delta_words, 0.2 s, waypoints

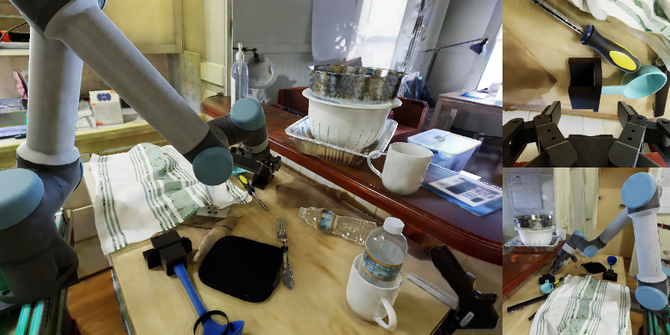R 49 391 783, 18 77 61, -90 -13 42, 68. Camera 472, 2 45 89, 100 -4 0

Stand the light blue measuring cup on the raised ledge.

R right 7 down 12 away 6 ccw 1 tipleft 1 close 1
